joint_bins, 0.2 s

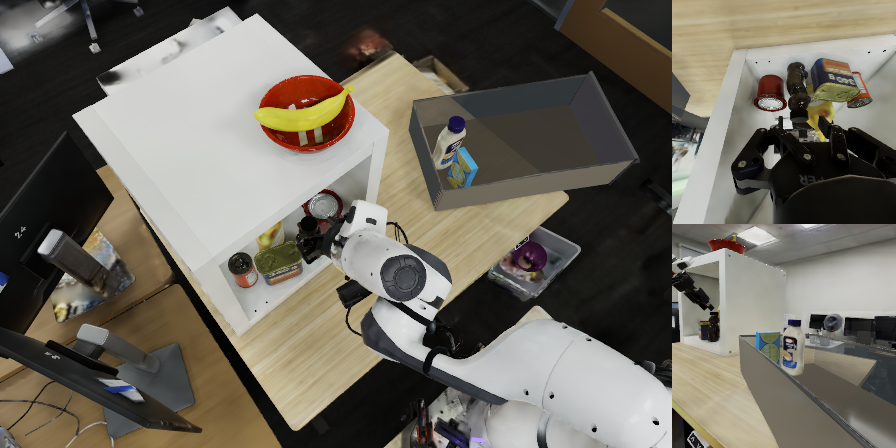R joints -9 -28 22 -146 -12 163 31, 545 110 194, 70 -7 -71, 9 100 -1, 65. Camera 189 366 1078, 34 -30 -89, -64 -76 1

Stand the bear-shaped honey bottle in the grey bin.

123 133 131 130 125 132 130 189
